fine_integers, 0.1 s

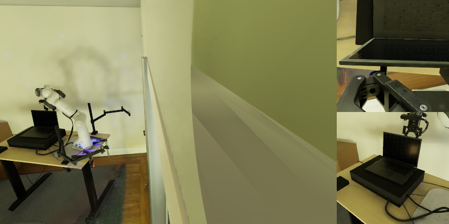R 571 -235 209, -3 23 -97, 100 7 -2, 75. Camera -1207 1595 1154, 14 -90 -41, -99 -15 0
57137,-23525,20897,-20082,-21603,-2177,7481

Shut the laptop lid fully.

56255,-16300,20452,-20614,-21760,-1895,7542
